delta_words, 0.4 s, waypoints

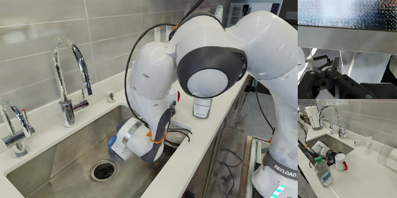R 90 413 759, 61 -31 73, -76 1 64, 84. Camera 477, 0 48 88, 100 0 0

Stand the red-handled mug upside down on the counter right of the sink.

R left 5 down 4 away 2 tipnear 1 ccw 1 tipleft 1 close 40
